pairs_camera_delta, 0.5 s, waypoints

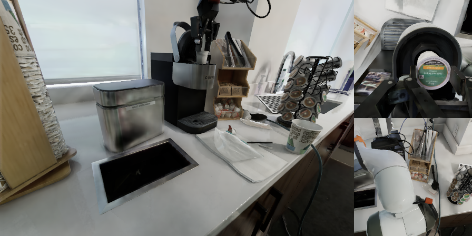R 98 -261 539, -6 90 43, -74 24 -62, 50. Camera 329, 4 -91 -42

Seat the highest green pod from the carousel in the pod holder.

position x=+0 y=+29 z=+14 rotation rx=+1.4 ry=+0.2 rz=+0.6 grip=-40
